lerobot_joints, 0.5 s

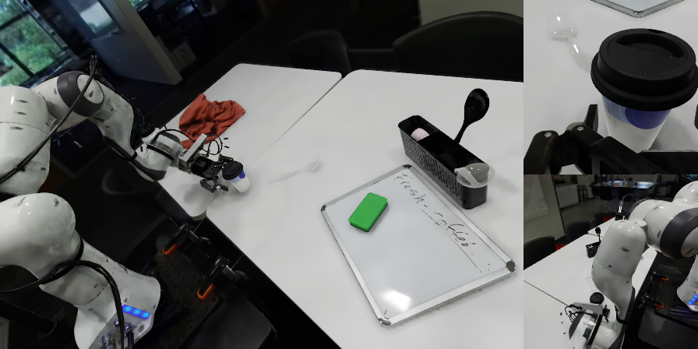R joints 46 62 2 -97 -55 100 -21, 453 200 50, 26 -87 -41, -96 -29 1, 89. Camera 215 -632 684, 29 73 -62, 66 -62 -42
{"j1.pos": 45.7, "j2.pos": 62.1, "j3.pos": 1.5, "j4.pos": -97.0, "j5.pos": -54.8, "j6.pos": 100.4, "j7.pos": -20.7, "grip.pos": 100}

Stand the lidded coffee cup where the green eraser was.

{"j1.pos": 44.7, "j2.pos": 61.2, "j3.pos": 0.6, "j4.pos": -99.4, "j5.pos": -57.2, "j6.pos": 103.4, "j7.pos": -19.9, "grip.pos": 73}
